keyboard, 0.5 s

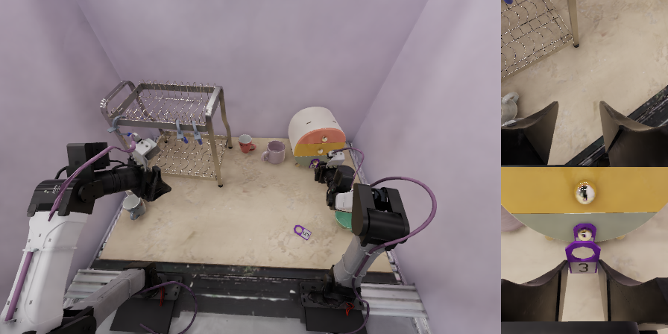R 317 708 561, -5 24 97, 100 0 5, 39. L -276 494 342, 50 58 64, 79 -1 -62, 55. Camera 801, -1 78 63, 100 1 0

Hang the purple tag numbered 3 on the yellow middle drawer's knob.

R> a2 r2 w15 i2 x11 L> x1
